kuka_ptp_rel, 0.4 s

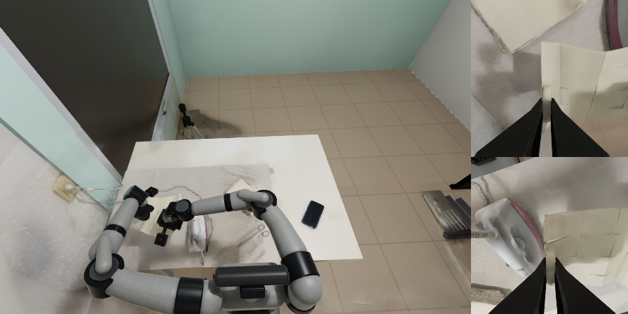R joints -85 -19 -75 -85 -4 21 -76, 268 314 180, 2 11 -99, 28 95 11, 9. L joints -99 76 -97 -91 49 61 -48, 316 446 182, 1 0 -100, -42 -91 0, 8. Camera -100 25 1129, 62 0 -79, -3 -100 -3

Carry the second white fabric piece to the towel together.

R: PTP_REL {A1 4.49, A2 -10.38, A3 -4.28, A4 11.08, A5 -2.32, A6 -2.12, A7 2.94}
R: GRIP(0.0)
L: PTP_REL {A1 5.01, A2 2.71, A3 -1.14, A4 3.55, A5 -0.18, A6 -5.85, A7 1.92}
L: GRIP(0.0)
